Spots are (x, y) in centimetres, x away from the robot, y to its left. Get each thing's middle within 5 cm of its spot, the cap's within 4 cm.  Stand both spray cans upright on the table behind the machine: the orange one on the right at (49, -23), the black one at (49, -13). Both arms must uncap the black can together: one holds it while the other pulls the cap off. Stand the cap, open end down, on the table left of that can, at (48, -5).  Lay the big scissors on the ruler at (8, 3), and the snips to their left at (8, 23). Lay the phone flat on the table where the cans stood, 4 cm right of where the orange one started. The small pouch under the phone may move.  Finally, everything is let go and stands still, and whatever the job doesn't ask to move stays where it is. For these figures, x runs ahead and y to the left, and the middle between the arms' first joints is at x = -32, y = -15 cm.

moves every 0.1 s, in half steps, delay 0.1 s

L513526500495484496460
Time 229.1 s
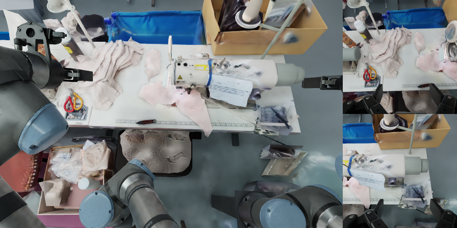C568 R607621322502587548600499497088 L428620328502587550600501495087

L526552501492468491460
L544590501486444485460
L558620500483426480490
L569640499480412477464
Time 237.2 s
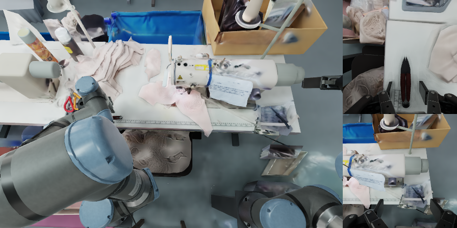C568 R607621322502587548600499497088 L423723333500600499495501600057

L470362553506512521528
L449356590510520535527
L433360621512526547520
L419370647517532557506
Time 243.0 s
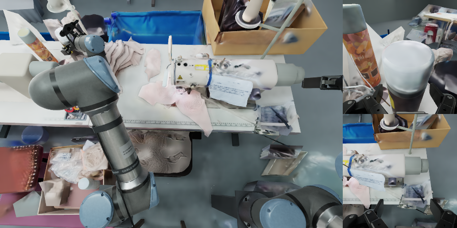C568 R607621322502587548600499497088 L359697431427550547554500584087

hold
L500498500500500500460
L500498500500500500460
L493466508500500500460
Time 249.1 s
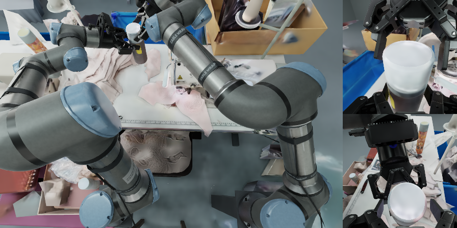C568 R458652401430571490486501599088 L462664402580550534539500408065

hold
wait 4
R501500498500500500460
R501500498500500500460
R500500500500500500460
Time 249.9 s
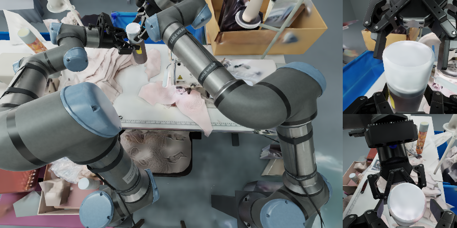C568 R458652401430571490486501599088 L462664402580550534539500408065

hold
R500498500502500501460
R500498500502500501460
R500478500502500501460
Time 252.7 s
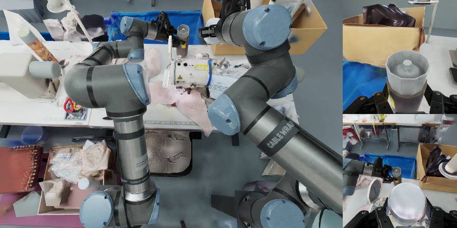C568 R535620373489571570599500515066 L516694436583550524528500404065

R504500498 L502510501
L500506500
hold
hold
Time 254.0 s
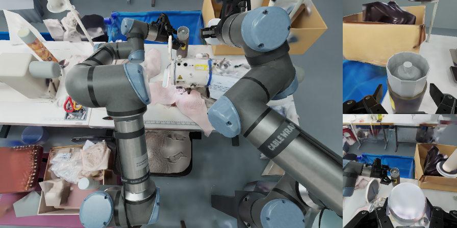C568 R536620373491571570599500513066 L515696436583550524528500404087

R454504547500518500490 L365420461496490502500
R419508586500532500490 L341402455492478503500
R388514615500542500490 L325392449490470505500
R364516636500550500490 L317388449486460507500
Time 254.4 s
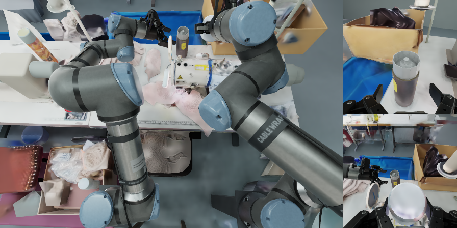C568 R531620378495571571600500507066 L501687432582551527532499405087

R351518649500556500490 L313386447485454508500
R346528655500558500490 L312384446484450510500
R342536657500560500490 L310384445482448511500
R347562651500562500490 L307388445481446510500
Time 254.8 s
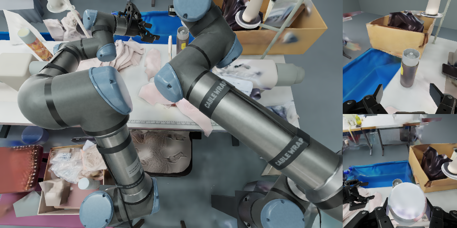C568 R514622395511571570599500485066 L479673427574555538548495412087

R351582646500562500490 L306390447481446510500
R364614634501562498490 L299400448481444510500
R373638623501560498490 L295408450481444510500
R396666606501558498490 L288422455481444510500
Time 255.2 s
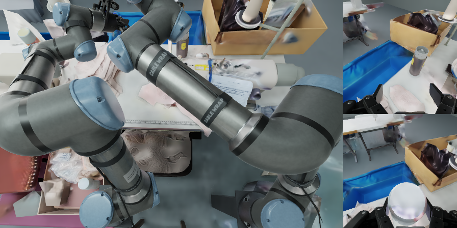C568 R496630414528571564592500460066 L456659421562562548567491426087

R415686593501556498490 L283434458480442511500
R447706573501550498490 L277452461480442511500
R473718559501546498490 L273464466481442513500
R503724542500540500490 L269478471481444513500
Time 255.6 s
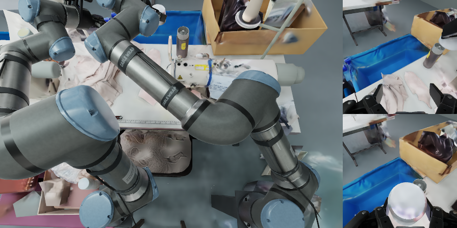C568 R485651426543571556580500440066 L430651416546569556582489444087

R525728532500534500490 L268492475482444511500
R539728523500532500490 L269504478482444511500
R545728518500530500490 L267514482482446511500
R545712512500524500490 L266524484481446510500
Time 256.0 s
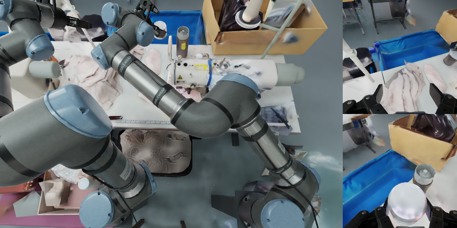C568 R487678430551571549570500428066 L403649413529575559594491466087

R542694510500520500490 L266528484481446510500
R536666507500514500490 L266530484481446510500
R530644505500510500490 L266532484482446511500
R524618502500506500490 L268532485482446511500
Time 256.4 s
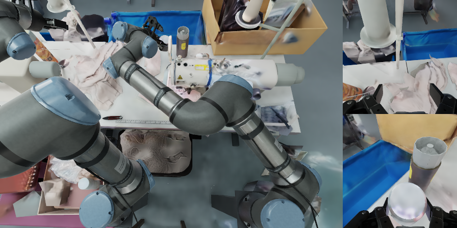C568 R492701432555571545563500422066 L375652411513581558599493488087

R520600501 L268532485482446511500
R516580500 L275538491484450510500
R513568500 L284544496485456508500
R508548499 L320552506489468506500
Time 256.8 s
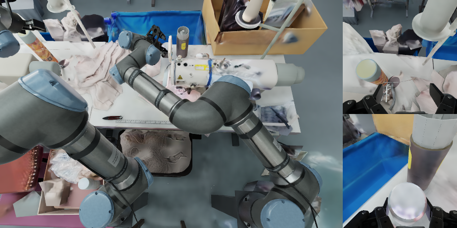C568 R494714432555571544561501421066 L348656410497585553599498510087

R507532498 L352556515492478503500
R504520498 L400544515496486502500
R503512497 L438532510497492500500
R501508498 L466520505
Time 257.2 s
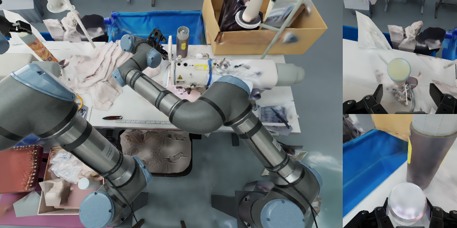C568 R495718432555571544561501421066 L329661411489586549598500521087

R501504498 L482512503
R501504498 L490508499
L493506499
L496504499
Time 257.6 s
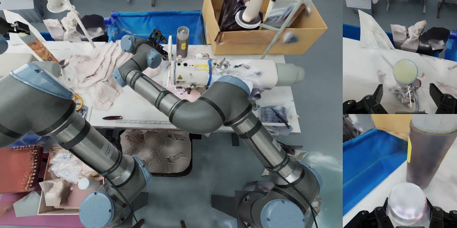C568 R495719432555571543561501421066 L326663412489587549597500522087

hold
hold
hold
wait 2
R500498500500500500523 L502518510
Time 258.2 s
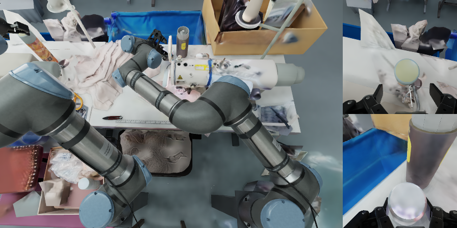C568 R495719432556571543561500421066 L326664412489587548597500523087

R500498500500500500523 L503538521
R500498500500500500523 L501558533
R500498500500500500523 L500570540
R485480495500500500517 L499574541
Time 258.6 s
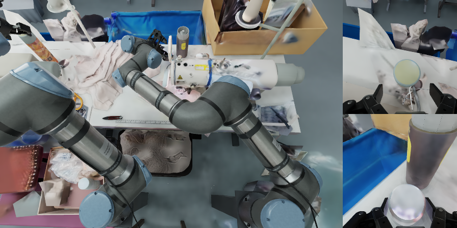C568 R495719432556571543561500421080 L326667413489587548597500523087

R474464491 L496570541
R455438485 L496562539
R440418478 L495556533
R436412476 L498540524
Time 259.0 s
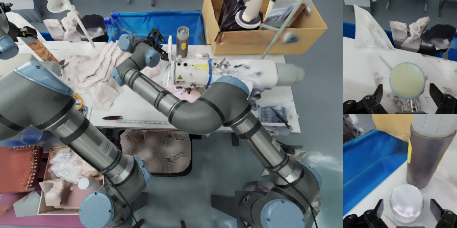C568 R493715431556571543561500421088 L325676418489587548597500523087

R437412475 L498526517
R453436481 L499514510
R469460487 L500506506
R482478493 L502502504
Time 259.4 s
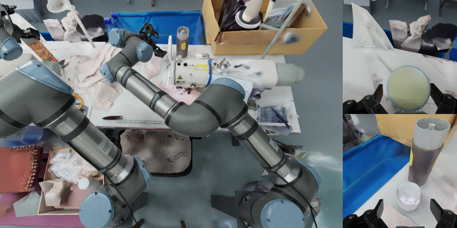C568 R486705429556571543561500421088 L325680420489587548597500523087

R490490497
R494496498
hold
R502504501
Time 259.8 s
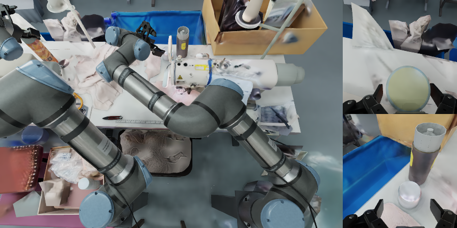C568 R484703428556571543561500421088 L325680420489587548597500523087

R502506501
R503506503
R503504503
R504504501
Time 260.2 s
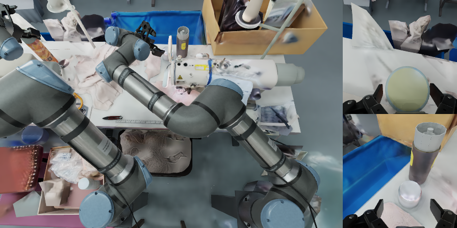C568 R483703428555571543561500421088 L325680421489587548597500523087

R504502501
hold
hold
hold
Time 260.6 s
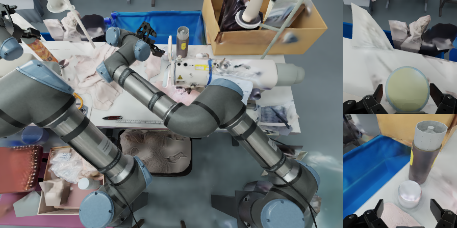C568 R484704428556571543561500421088 L325680421489587548597500523087

R498496499
R498496499
R498496499
R498496499
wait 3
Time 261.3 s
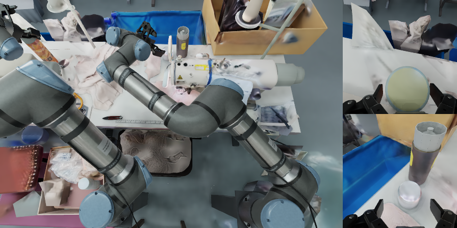C568 R484703428556571543561500421088 L325680421489587548597500523087

hold
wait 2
R494468498500496500500 L500500500502500501460
R490434494501494498500 L500500500502500501460
R480384486501488498500 L500498500502500501460
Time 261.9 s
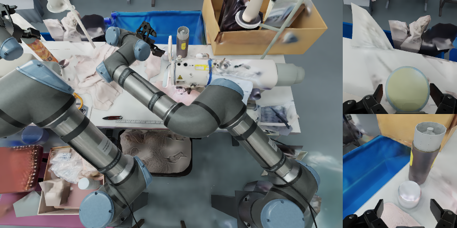C568 R484702428555571544562500421088 L325680421489587548597500523087

R474342481501482498500
R471310475500480500500 L500498500500500500460
R472290468500476500500 L500498500500500500460
R487284454499476502500 L502460501500500500460
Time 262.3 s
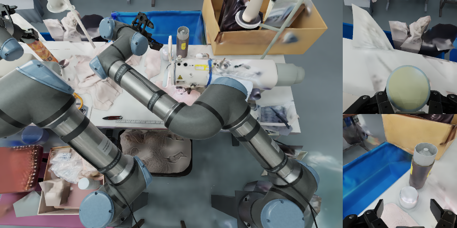C568 R481686426553570547566500425088 L325680421488586549597500523060

R501282443497474500500 L502420504500500500460
R527292423496474502500 L525366495500500500460
R548304407493472502500 L550326488
R571320393493472502500 L596320469
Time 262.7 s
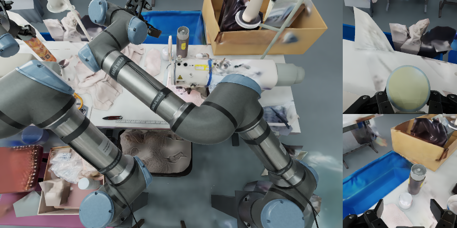C568 R481660419548571552574500432088 L326672420488587549597500523060

R589332381492474503500 L633324453500502500490
R607348373492474503500 L671348452500508500490
R616358368490474505500 L699374452500516500490
R630374364489474504500 L721404473500528500490
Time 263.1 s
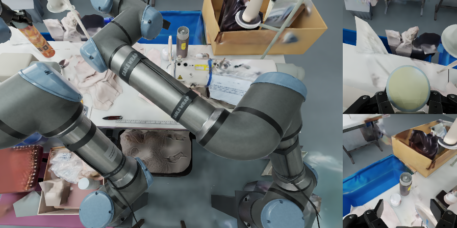C568 R490639406541573554581499441088 L340651416489586549598500522060

R640386362489472504500 L735428491500536500490
R651406361489472504500 L745448510500546500490
R660422360489472504500 L750462520500550500490
R670444364489472504500 L752470526500554500490
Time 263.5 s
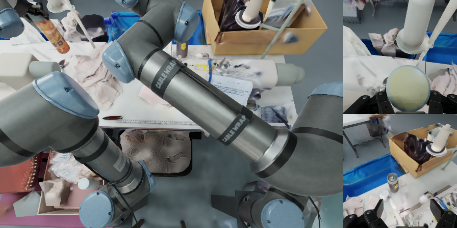C568 R506624389534576555587497451088 L367641414495586550600500508060

R679460366489474504500 L753474531500556500490
R684480368490474505500 L753476531500556500490
R687492371490474505500 L755476532500556500490
R690502374490474505500 L755476532500556500490
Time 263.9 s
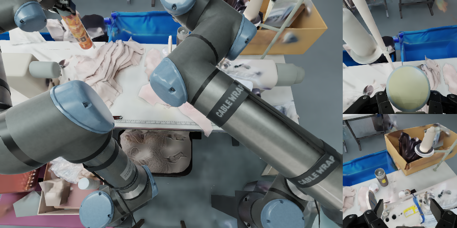C568 R527618373526579555592497461088 L397638418507587550599500486060

R690508374490474505500 L754474533500556500490
R691510376490474502500 L754472533500558500490
R691510376490474502500 L754474533500558500490
R691510376490474502500 L753476531500556500490
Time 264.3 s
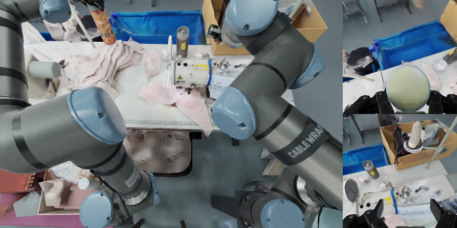C568 R550618358519582554596497471088 L427635422518587547593501463060

R691510376490474505500 L755476529500556500490
R689510375490474505500 L753476528500556500490
R689510375490474505500 L754476526500556500490
R686510375492476503500 L754476523500554500490
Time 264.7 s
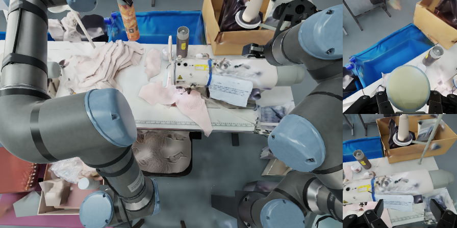C568 R573619343512584552598498482088 L457632426528587541582501443060

R686510375492476503500 L754476523500554500490
R666508390492478503500 L754476521500554500490
R649508401493480502500 L754474521500554500490
R603506430496486502500 L754478521500554500490
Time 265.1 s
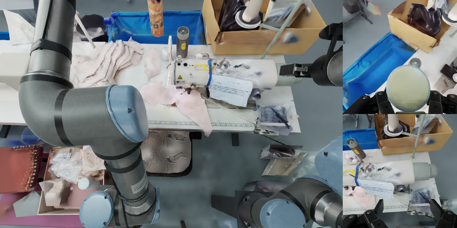C568 R596620329506587550600499491088 L487629429537587534567501426060

R566504454497490500500 L754482521500552500490
R535502475 L741522530500542500490
R516500487 L728560538500534500490
R507500495 L679620538500522500490
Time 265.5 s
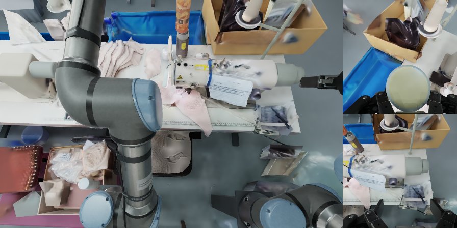C568 R606621322503587549600499496088 L516628432543587526550501414060

L634668534498514499490
L584702522500506500490
L546724514
L525712505
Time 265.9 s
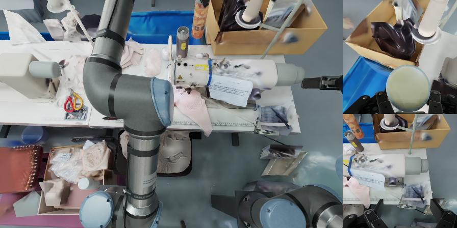C568 R606621322503587549600499497088 L534644436545587523544501410060

L510692501
L504656498
L503626497
L503600497
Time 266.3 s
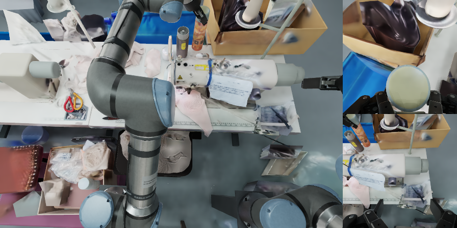C568 R606621322503587548600499497088 L536667437545587523544501410060

L501580498
L503556500
L503536500
L503522500
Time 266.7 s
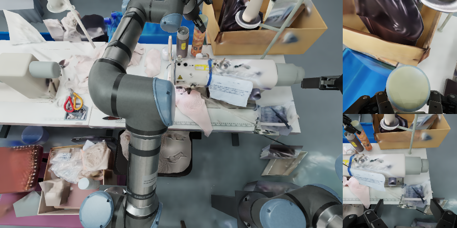C568 R606621322503587548600499497088 L536677437545587523544501410060

L503512500
L503508500
L503506500
hold
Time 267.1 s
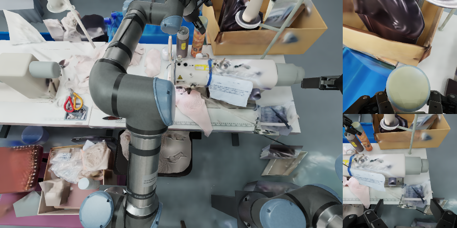C568 R606621322503587548600499497088 L536679437545587523544501410060

hold
hold
hold
L500500500498500499528
L498498499498500499528
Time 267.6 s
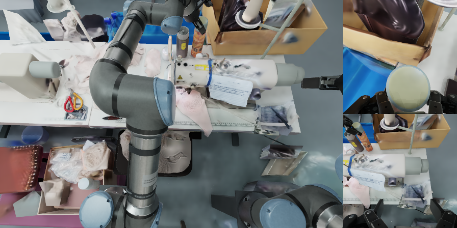C568 R606621322503587548600499497088 L536679437545587523544501410060

L498498499498500499528
L498498499500500500528
L482470493500500500528
L469442487500500500514
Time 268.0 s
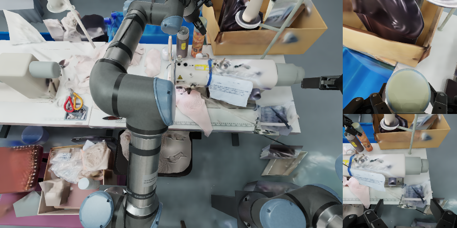C568 R606621322503587548600499497088 L537680436545587522544500410080

L463408466496484505500
L463384447489470509500
L485398432483448517500
L508418423476430522500
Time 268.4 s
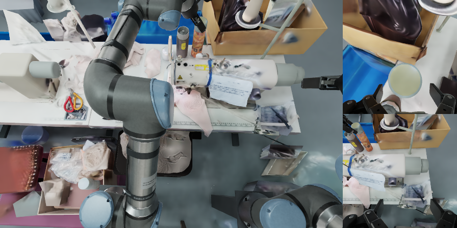C568 R606621322503587548600499497088 L533671433542588523549499413087

L531442415472418526500
L543458413470410529500
L553476414467408529500
L559492411465408531500
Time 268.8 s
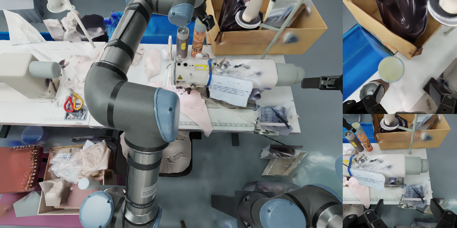C568 R606621322503587548600499497088 L535664424526594522574496432087

L570532407458410530500
L578570403451414529500
L583610403445422527500
L586640403441428523500
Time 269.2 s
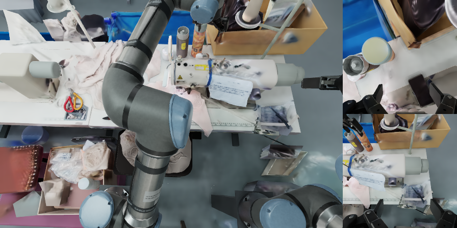C568 R606621322503587549600499497088 L543666413507599511594497465087

L573658418449444517500
L559668432457458510500
L540666447472474505500
L524664460483486501500
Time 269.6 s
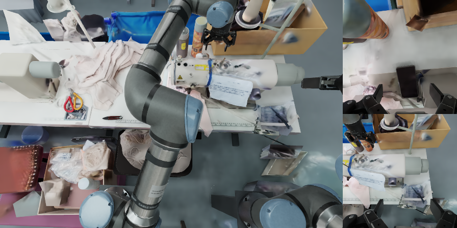C568 R606621322503587549600499497088 L552684403500600490600499490087

L513654464492492501500
L507646464496496502500
L504628464499496504500
L504608464500496506500
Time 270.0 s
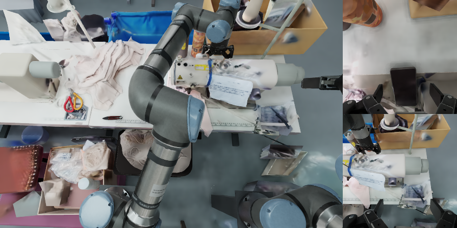C568 R606621322503587549600499497088 L554706398499599484600500495087

L502574473
L501546480
L501524490
L500510494
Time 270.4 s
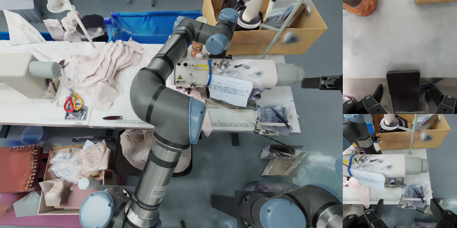C568 R606621322503587549600499497088 L554714395498599484600502496087

hold
hold
hold
L502496501
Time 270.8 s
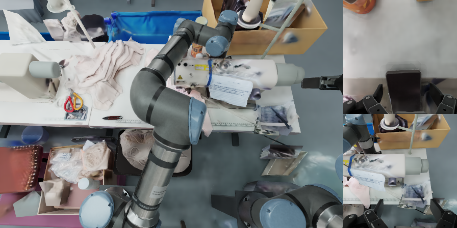C568 R606621322503587549600499497088 L554715394497599484600502497087

hold
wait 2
L499508502
L495520503502498501500
L493530502
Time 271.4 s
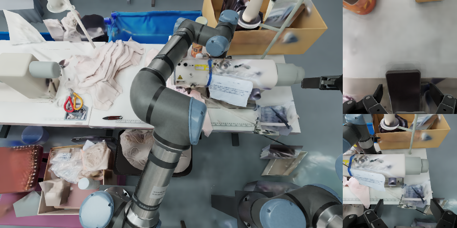C568 R606621322503587549600499497088 L554715394497599485600502496087

L492540501500496503500
L492544501
L493546499
L494544498
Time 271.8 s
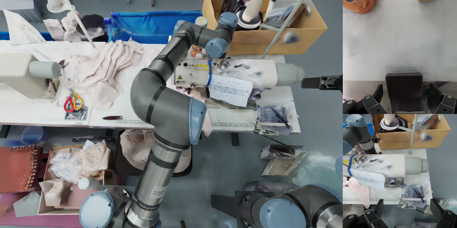C568 R606621322503587549600499497088 L554718395497599486600503497087

L494544495
L495536496
L495526496
L497518497
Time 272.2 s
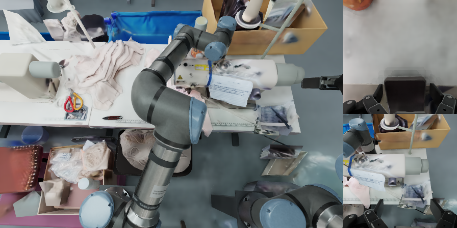C568 R606621322503587549600499497088 L554722394497599486600503498087

L497514497
L496510499
L496510499
L497508500
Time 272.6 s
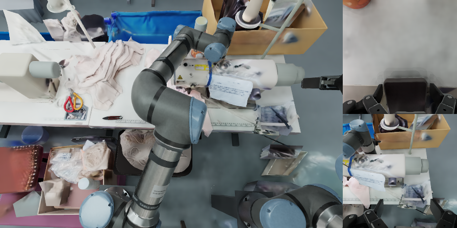C568 R606621322503587549600499497088 L554723394497599485600503498087

L497506500
hold
hold
hold
